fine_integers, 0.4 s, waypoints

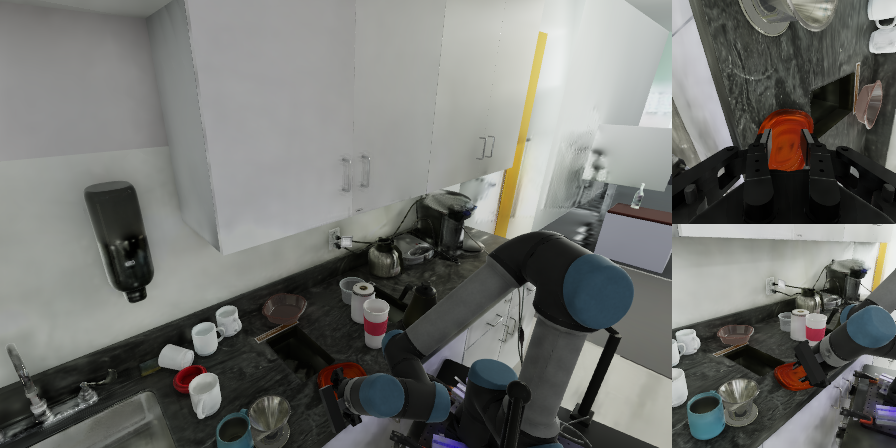R 247 338 104, 67 -16 -72, 71 -13 69, 31. Camera -241 757 852, 71 -60 -37, -65 -76 0
24741,33807,10411,19060,15693,5944,3087

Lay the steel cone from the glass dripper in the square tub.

26026,48685,13563,18589,20291,5189,3099
